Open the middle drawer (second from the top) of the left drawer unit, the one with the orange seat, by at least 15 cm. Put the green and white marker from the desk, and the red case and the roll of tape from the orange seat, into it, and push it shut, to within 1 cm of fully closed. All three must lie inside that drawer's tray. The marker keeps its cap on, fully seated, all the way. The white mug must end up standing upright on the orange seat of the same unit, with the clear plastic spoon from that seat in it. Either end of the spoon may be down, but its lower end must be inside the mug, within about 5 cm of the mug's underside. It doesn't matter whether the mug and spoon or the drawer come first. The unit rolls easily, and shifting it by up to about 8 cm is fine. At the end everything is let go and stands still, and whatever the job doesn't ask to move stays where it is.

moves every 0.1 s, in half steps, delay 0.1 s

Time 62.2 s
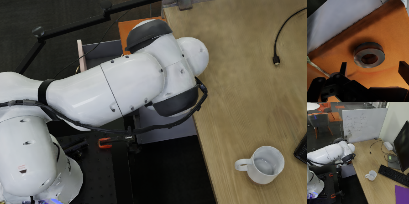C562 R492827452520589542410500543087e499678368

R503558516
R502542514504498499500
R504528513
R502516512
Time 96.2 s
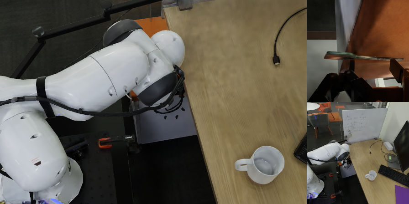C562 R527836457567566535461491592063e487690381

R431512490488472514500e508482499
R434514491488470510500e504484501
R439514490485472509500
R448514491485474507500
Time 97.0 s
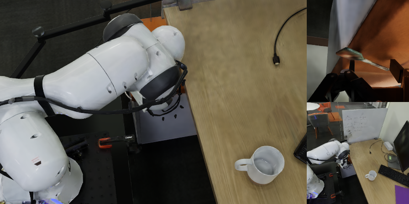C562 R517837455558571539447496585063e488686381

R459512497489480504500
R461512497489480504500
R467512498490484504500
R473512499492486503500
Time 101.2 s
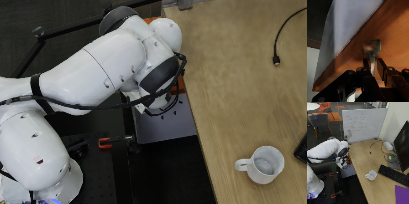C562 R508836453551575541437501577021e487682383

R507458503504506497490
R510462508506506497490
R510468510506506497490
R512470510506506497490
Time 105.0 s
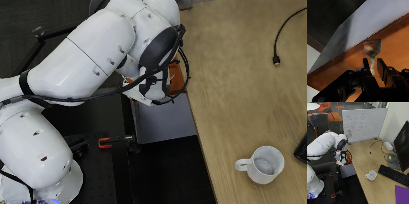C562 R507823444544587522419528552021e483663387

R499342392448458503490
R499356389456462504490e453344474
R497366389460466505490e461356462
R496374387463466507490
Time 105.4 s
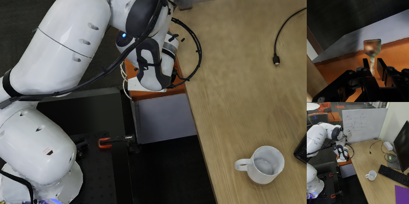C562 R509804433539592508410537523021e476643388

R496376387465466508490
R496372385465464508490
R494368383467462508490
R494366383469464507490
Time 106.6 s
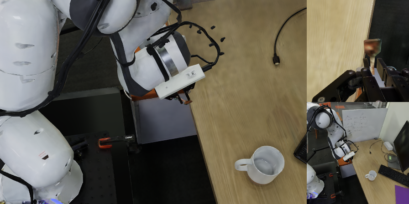C562 R520762393535592485412527461021e466604360

R583392380475480498490
R594394378475482498490
R603396379477484498490
R609402379477488498490
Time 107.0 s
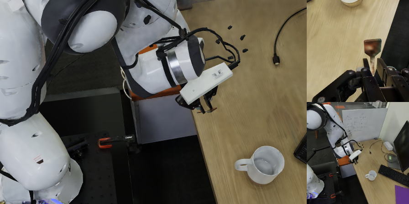C562 R535748377538590477417521448021e462597349

R616406384477488496490
R619416392479492496490
R620424398479494496490
R610440408481496495490
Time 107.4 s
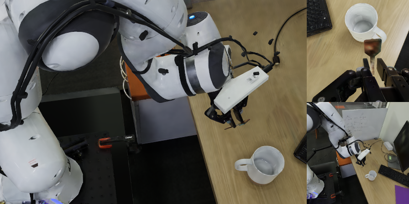C562 R553736361541586470422516440021e461595342

R603450415483498497490
R590468423485500497490
R583480429487502498490
R566490438491506495490
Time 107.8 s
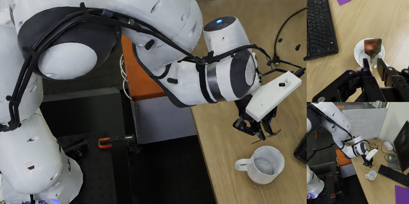C562 R568729349544582464424512436021e463596340

R555492444493508495490
R536494461495508495490
R522494476497506496490
R512494486
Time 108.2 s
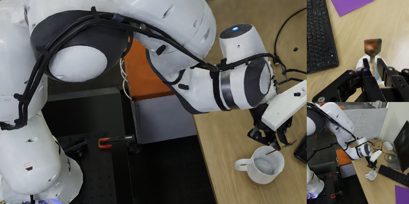C562 R575728342544581461423511437021e467597340

R506494489
R504492489
R504492487
R504494489
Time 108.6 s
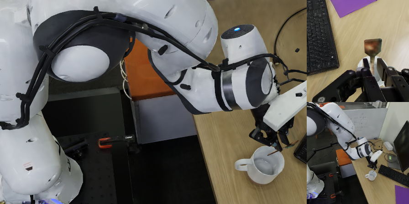C562 R576728342544581460423511438021e468598340

R503494491
R499496496
hold
hold
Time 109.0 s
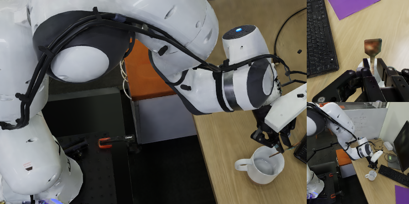C562 R577728340544580459422511438021e468598340

hold
R499524508507510491490
R499548516512520486490
R497584517510518488490
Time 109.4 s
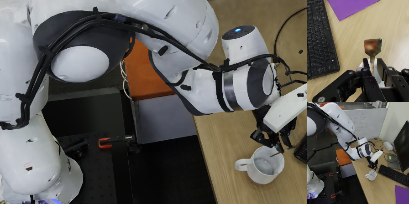C562 R577728340545580459420514441021e468598341

R498614521507512495490
R501622518504502501490
R504618513501498506490
R505596507499494508490
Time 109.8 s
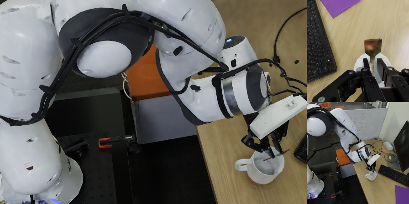C562 R575741341544579457417517447021e474603345

R503576504497492509490
R503548508499492506490
R506528509503492504490
R506514513504494501490
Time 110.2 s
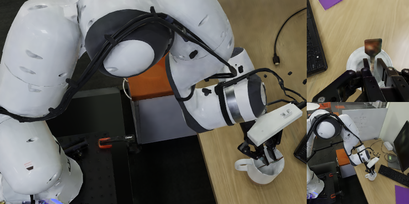C562 R574751340541579455417512446021e480609348

R506510513504494501490
R504508511504496501490
R502510512504496501490
R502510510
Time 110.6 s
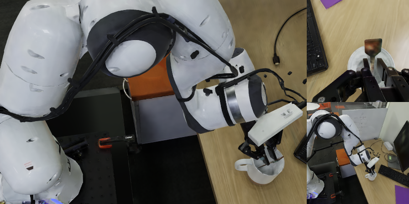C562 R574751340542579456417513445021e481609349

R501508506
R501506504
hold
hold
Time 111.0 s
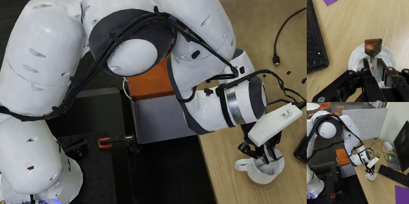C562 R575752341542580457418513444021e481610349

hold
hold
hold
R500498498500500500517
R500498498500500500517
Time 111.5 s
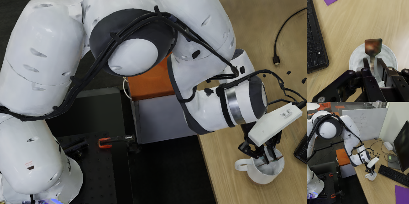C562 R575752342542580457418513444021e482610349

R500498498500500500517
R500498500500498500510
hold
hold
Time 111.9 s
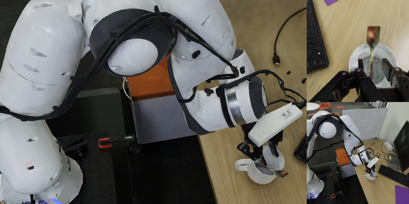C562 R575752341542580457418513444037e482610349

hold
hold
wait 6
R482474503499498506500
R467450508498496511500
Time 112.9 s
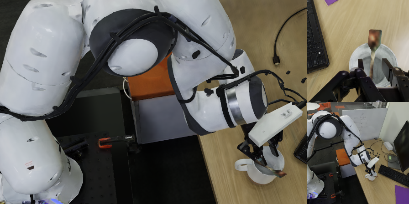C562 R575752341542580458419513443037e481610349

R458432517506504509500
R450422527516512507500
R450428529527526503500
R452440527535538502500
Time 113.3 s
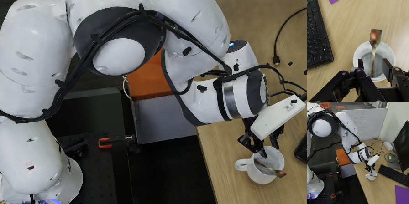C562 R573745345540583462418514445037e477605346

R457458522547556502500
R463472521557570500500
R471486517567586500500
R476498512573598499500
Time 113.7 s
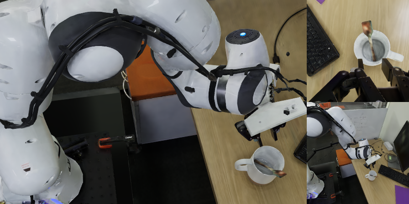C562 R570738350532590472407526475037e471600341

R478508504573606501500
R478516500569610502500
R479524498564606505500
R480530500558600506500
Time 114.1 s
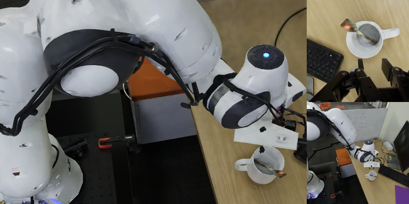C562 R570738349524597493409525533037e471599335

R482538501550588507500
R487546504542580507500
R485556505532562509500
R481560507526550512500
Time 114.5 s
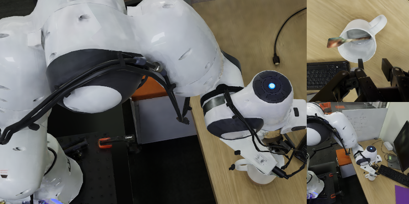C562 R569742347522597506432511573037e474600331

R482548511518532511500
R486534513512520508500
R492520514509512505500
R495512517507508503500
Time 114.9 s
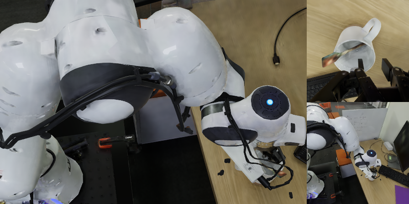C562 R567747347521597510444503582037e477602329

R495510515507506503500
R495510515505506503500
R494510511505504503500
R495508507
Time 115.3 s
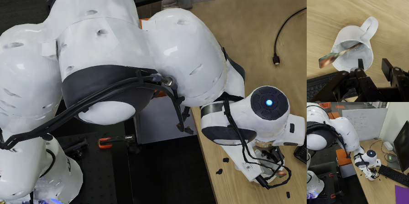C562 R567748348520597511445502584037e477603329

R498506502
hold
hold
hold
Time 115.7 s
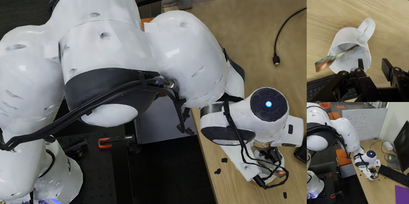C562 R566749348519597512446500584037e478603328

R502498502
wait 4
R513520504500508498500
R524542508501516494500
R524556510501518496500
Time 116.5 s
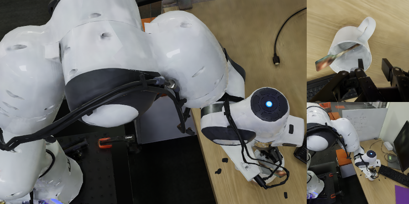C562 R567749349520597512447500585037e479604328

R518566509502516498500
R511558506500510500500
R507544503498508502500
R506524501
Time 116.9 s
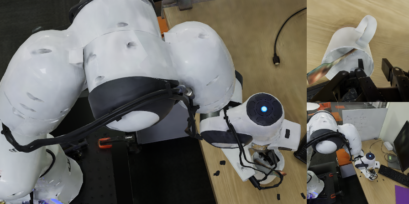C562 R569757350522597513452499588037e485609329

R506510499
R506502499
R504498497
R502500498
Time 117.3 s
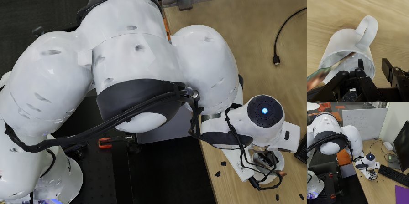C562 R569759351521597512453499588037e487610330

R501500496
hold
hold
hold
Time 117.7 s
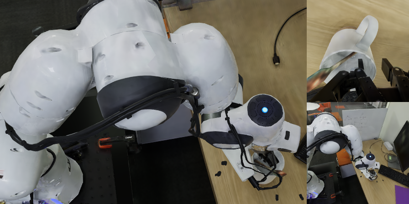C562 R569760350521597511454500589037e487610330

hold
hold
hold
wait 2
R500498500500498500462
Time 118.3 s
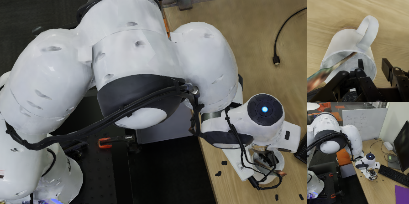C562 R569760350521597511455500589037e487610331

R500498500500498500462
R500498500500500500464
R500498500500500500475
R500498498500500500484
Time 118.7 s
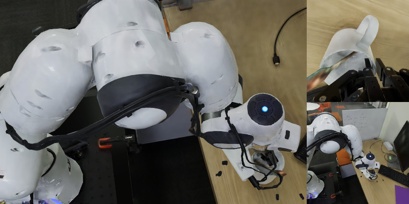C562 R569759350522597511454500589011e487610331

R498500498500500500492
R498500498500500500493
R498500498500500500493
hold
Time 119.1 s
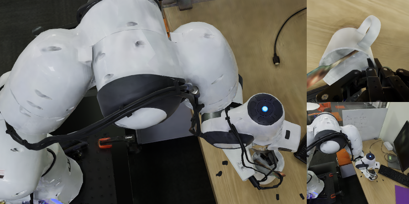C562 R570759350522597511454500589007e487610331

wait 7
R493484497498500502493
R489468496499502504493
R484456501
R479446506497500505493
R462442525497496507493
R449440543495494507493
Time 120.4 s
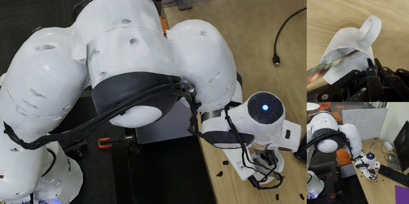C562 R569757350521597510455500589007e484608331

R423446572495488507493
R404450592495484507493
R389460607495480509493
R382468612495478509493
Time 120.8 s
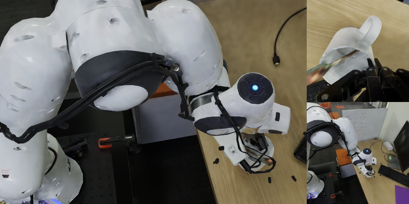C562 R560753360518598510449501586007e478604335

R381474610495476509493
R381478610495476509493
R383480608495474509493
R385482607495474509493
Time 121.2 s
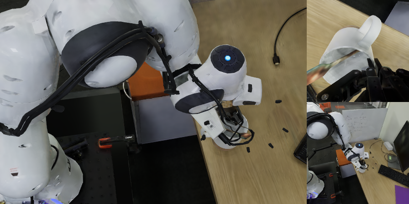C562 R543752376513599510439500579007e472600341

R388482605497474507493
R390482602497474507493
R394484600497472505493e447484536
R397486597498472502493e452486537
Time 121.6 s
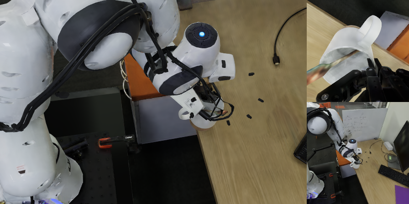C562 R526753392509599511429499570007e467599346

R401492596498472502493
R409498595500474502493
R419508595504472499493
R426520600506470499493
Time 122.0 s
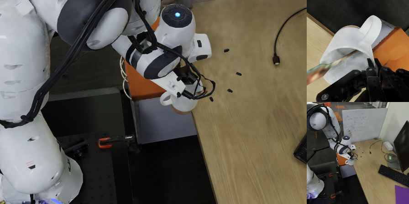C562 R511754406505599511419498558007e463599352

R433540607508468497493
R439556614508464497493
R447574625510460496493
R452586634509458494493
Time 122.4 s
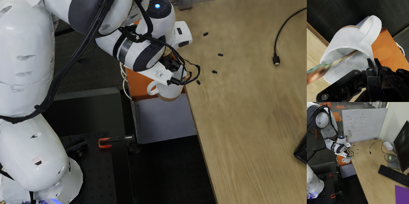C562 R499759419504599514410497544007e463602359

R461600637511456494493
R465610638511454492493
R471620637510454490493
R477628636510454488493
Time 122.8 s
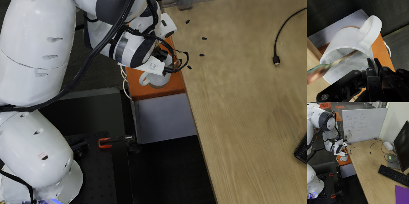C562 R490771436502598520403497525007e468614373

R479634634510454486493
R478638632510456486493
R480634617508462486493
R483628602506468489493
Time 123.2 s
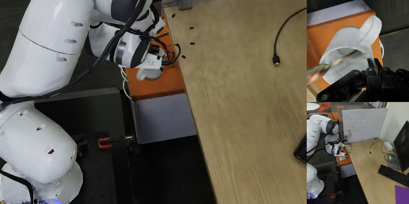C562 R483789451501597524400500504007e469631387

R489612579504476489493
R497598562503482491493
R504576544503488493493
R506560533503490495493
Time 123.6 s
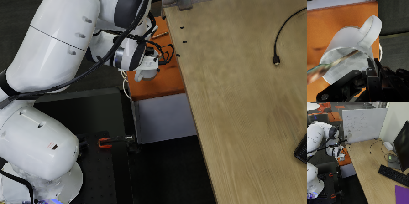C562 R479805459500597524400502495007e467647395

R508542525503492495493
R510532523503494495493
R510524521503494495493
R510520521503494495493
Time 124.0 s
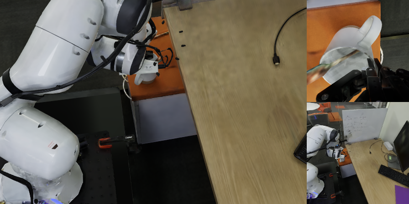C562 R479812460500597524400501494007e468654397

R509516519503494495493
R507512517503494495493
R507508517503494495493
R507506519503494495493
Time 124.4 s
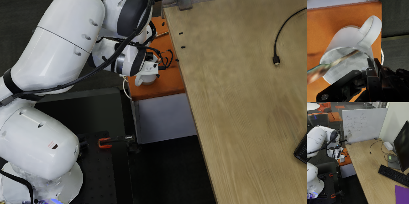C562 R479814460500597524400501493007e468656397

R509502519503494493493
R509502519503494493493
R507502519501494496493
R507502517501494496493
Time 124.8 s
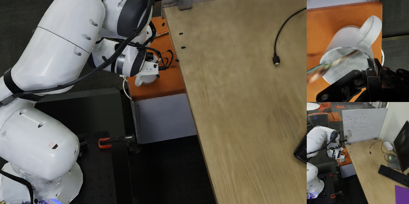C562 R479814460500597524400502493007e468656397

R505502515501494496493
R504502510
R501502504
hold
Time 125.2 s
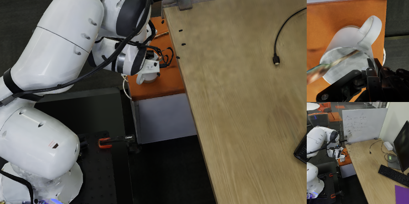C562 R480814462501597525401504490007e467657398

hold
hold
hold
hold
hold
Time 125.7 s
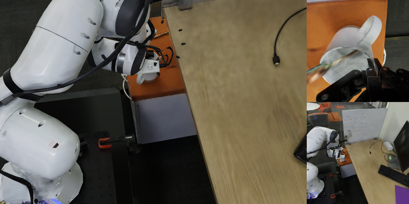C562 R480814462501597524401504490007e467657398

hold
hold
R498498500500500500529
R498498500500500500529
